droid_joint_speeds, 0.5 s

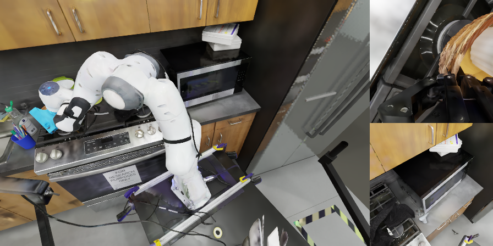R joints 43 16 -5 -116 -19 158 124, -431 556 320, -16 43 -89, -31 83 46, 7. Camera -222 -354 1039, 36 57 -74, 85 -53 0

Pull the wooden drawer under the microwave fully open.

[0.01, -0.16, 0.01, -0.08, 0.01, -0.09, -0.01, 0.52]
